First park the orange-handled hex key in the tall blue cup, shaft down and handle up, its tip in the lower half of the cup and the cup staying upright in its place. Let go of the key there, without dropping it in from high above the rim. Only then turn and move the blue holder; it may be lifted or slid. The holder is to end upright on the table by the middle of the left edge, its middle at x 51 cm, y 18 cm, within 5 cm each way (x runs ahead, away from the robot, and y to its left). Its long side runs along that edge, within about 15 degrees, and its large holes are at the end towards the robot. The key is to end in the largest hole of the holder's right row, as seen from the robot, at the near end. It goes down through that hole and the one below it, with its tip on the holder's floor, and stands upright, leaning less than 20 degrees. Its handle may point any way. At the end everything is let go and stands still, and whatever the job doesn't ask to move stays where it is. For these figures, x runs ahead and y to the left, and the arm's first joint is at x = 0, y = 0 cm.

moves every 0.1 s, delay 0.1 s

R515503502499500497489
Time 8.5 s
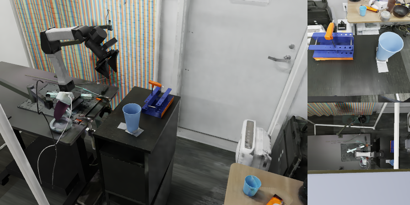C535 R447664541566569470459499409074

R529505505497501494489
R542509507496501492500
R536515504498502494500
R538520500498504495488
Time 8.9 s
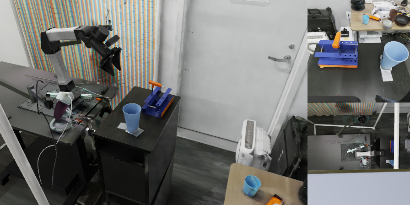C535 R457663544573562469462499408062

R540520499497505494489
R546519501496504493500
R538517502498503494500
R538517501498504494500
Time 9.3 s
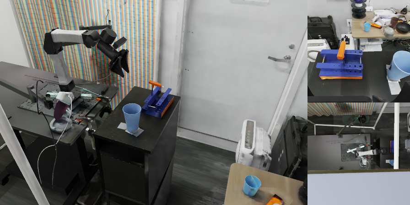C535 R467666545576556466460499408052

R539517500497504493500
R543518502496504492500
R537520503497503495500
R532520502498503496500
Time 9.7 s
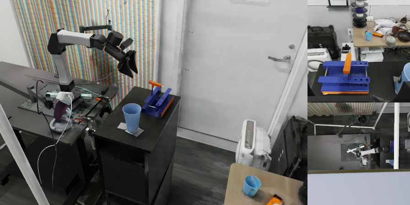C535 R480668547580547464459499409051

R527517499498504496500
R525515499498504496500
R522516501498503497500
R518518501
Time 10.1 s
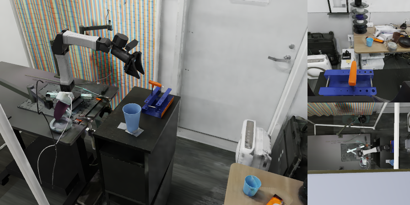C535 R487669548582541461457499410051

R515517500499502499500
R513518500
R512518500
R511519501500502501500
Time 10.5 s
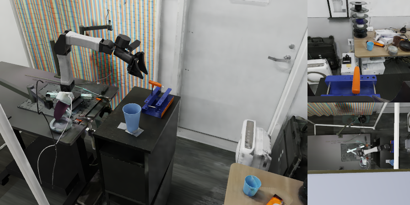C535 R491669548583538460457499410051

R511519502
R509517501
R507516501
R505514500
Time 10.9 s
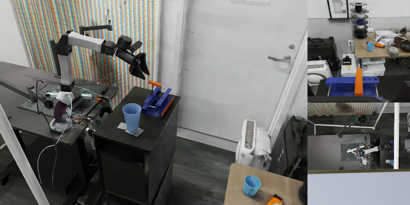C535 R493671548584537459456499410051

R504513500
R503513500
R503513500
R503512500
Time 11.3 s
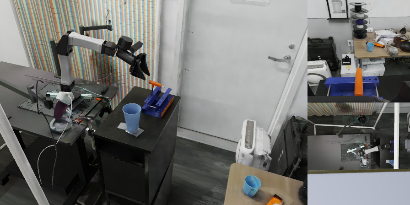C535 R494672548583537459456499410051

R501509500
R500505500
hold
hold
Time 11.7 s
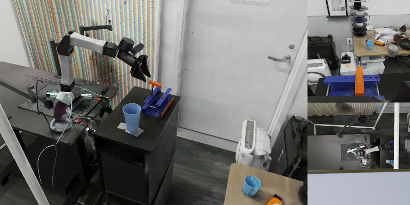C535 R494674548582539458455499411051

hold
R507504496500499500490
R514507493500499500490
R518509491
R519506492501499499500
R516498490
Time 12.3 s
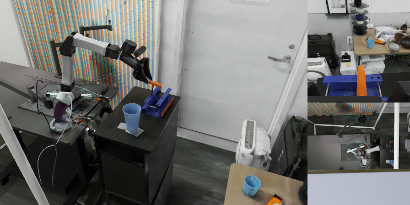C535 R498679548581541459456498410041

R514491489500499496500
R513489490500499496500
R512492492500499497500
R512495493
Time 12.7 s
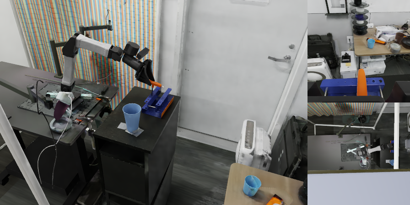C535 R501679546582540459455499410041

R511497492
R509497492
R506496493
R504494494
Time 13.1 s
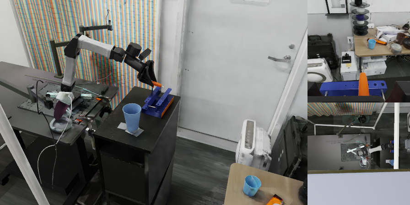C535 R504680545582540459456499410041

R503493495
R503493495
R503493495
R503494495
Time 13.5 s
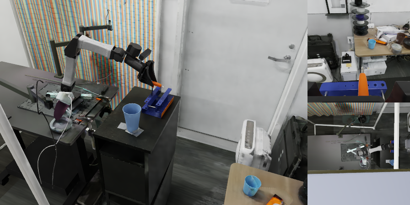C535 R504679545582540459456500410041

R502496497
hold
hold
hold
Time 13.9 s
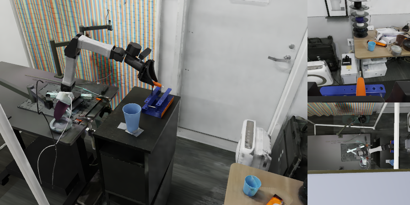C535 R504678544583538459456501410041

hold
hold
hold
R499501500500500500460
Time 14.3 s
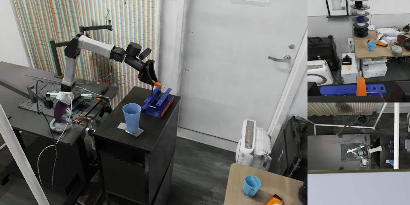C535 R505678544583539460456500410041

R499501500500500500460
R499501500500500500473
R499501500500500500485
R499501500500500500485
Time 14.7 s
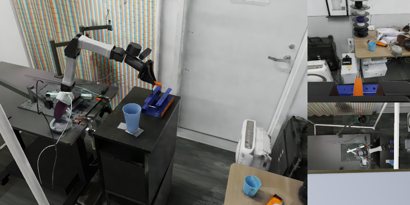C535 R505678544583539460456500410016

R499501500500500500485
R498495500500500502490
R497490500501500503490
R498478499501500504490
R498466499501500503490
R499454497
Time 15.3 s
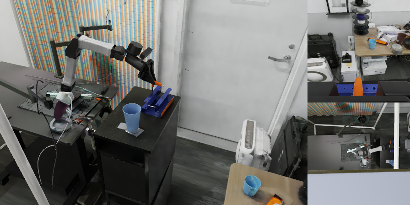C535 R505676544581543461457499410016

R499449497
R499452497
R499461497
R497464494500501502490
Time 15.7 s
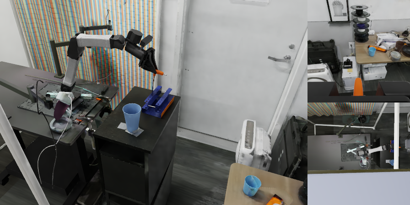C535 R507656543584537460457501410016

R494464490499501501490
R478466479497503498490
R465466469495505495490
R457473466495506494490
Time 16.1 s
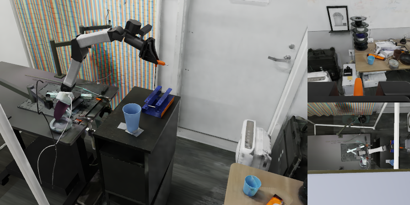C535 R505646538584534458455500411016

R457466467494505491490
R462456473494503487490
R466456474493502485490
R468463473493502486490
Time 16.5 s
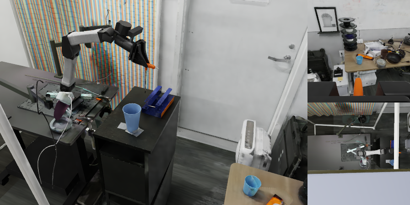C535 R494642527582530451449498414016

R469471472494502488490
R471477470494502489490
R472481469494501489490
R473482471494501489490
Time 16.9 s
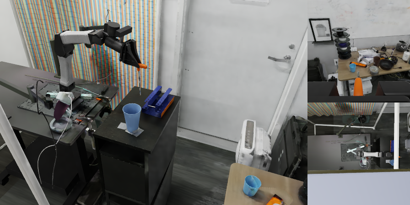C535 R484639514582520446445499417016

R481480483494500491490
R484480488495500492490
R485481492495500492490
R483485492496500493490
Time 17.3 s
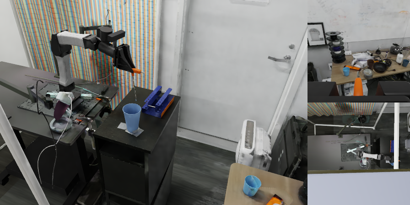C535 R479639507581516444443500418016

R482487489497501494490
R484485490497501495490
R487485495497501495490
R488486498497500496490
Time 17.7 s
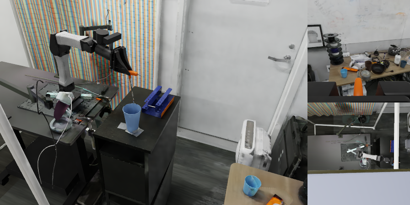C535 R476640502580514442441500419016

R488487499497500496490
R488487498497501496490
R487487498497501496490
R489486500497501496490
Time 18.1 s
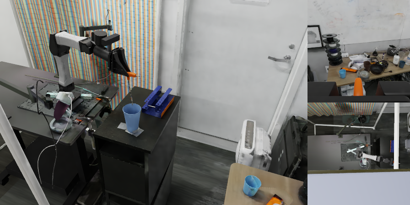C535 R474641500580514441441500419016

R491485502498500496490
R492484503498500496490
R492484504498500496490
R492484504498500496490
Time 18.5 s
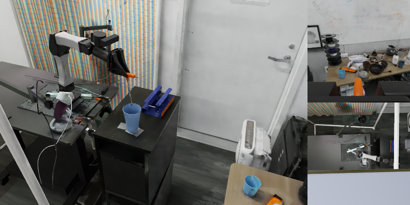C535 R473641499580513441441500420016

R492485504498500496490
R493486504498500496490
R496490502
R500497501
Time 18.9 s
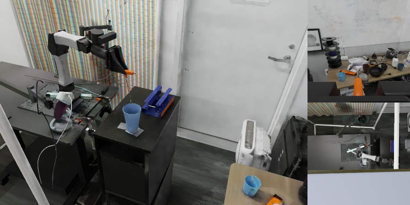C535 R471636500580508441441500420016

R502504499
R502507499
R502507499
R502506499
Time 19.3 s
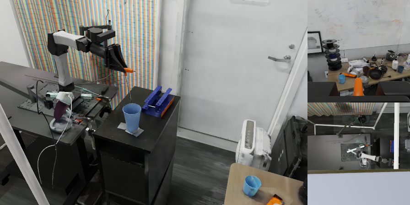C535 R471636500580508441441500420016

R502505499
R502504499
R502504499
R501504499
R501504499
R501519499499500500490
R500534499498501499490
R499534500
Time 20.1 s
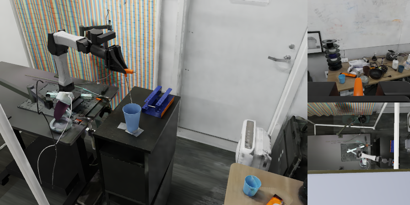C535 R472643500580510441441500420016

R497525502496501496490
R496507502492501490490
R496495502490501488490
R496498502491501488490
